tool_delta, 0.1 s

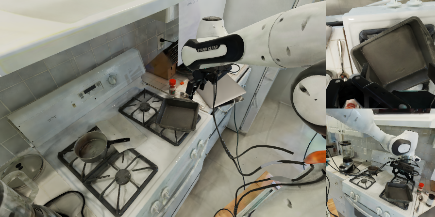R 152 553 647, -3 100 2, -68 -1 -74, 85. Camera 786, -1 71 71, 100 1 0

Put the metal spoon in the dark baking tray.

R449423537494491500498
